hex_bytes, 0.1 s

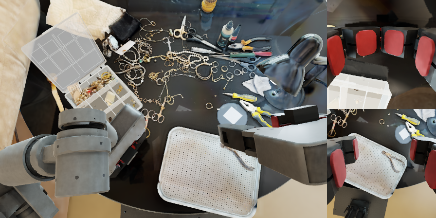R 218 507 115, -7 95 30, 98 1 19, 106. L -94 758 80, 2 100 0, -63 1 -77, 1. Camera 753, 3 95 30, 100 -3 0

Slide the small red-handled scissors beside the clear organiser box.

80080080080080080000080A8078088028087E0FFF
